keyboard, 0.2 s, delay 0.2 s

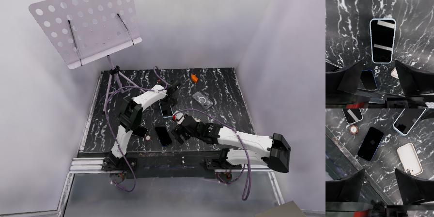R 78 833 335, -55 71 45, 63 -1 77, 85. L -4 881 542, -11 93 35, 97 3 25, 84. Camera 960, -2 86 51, 100 2 0

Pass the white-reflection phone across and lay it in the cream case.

L> a5 f3 s28 k4 q2 l1
